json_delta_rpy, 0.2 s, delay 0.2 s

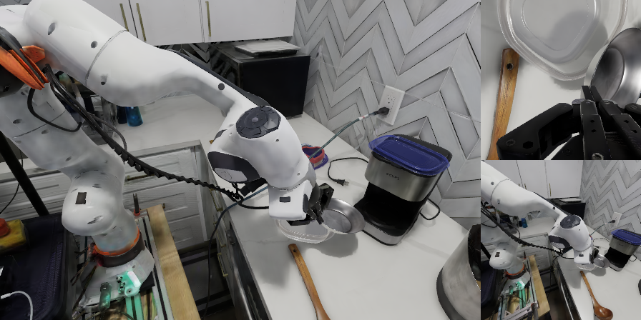R 463 -278 123, 51 -3 -86, 86 -1 51, 2. Camera 119 -564 582, 36 74 -57, 90 -44 -2

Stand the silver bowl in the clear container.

{"arm": {"position": {"x": -2.9, "y": 16.6, "z": -15.7}, "rotation": {"roll": -0.2, "pitch": 1.4, "yaw": 1.7}, "grip": 0.00}}
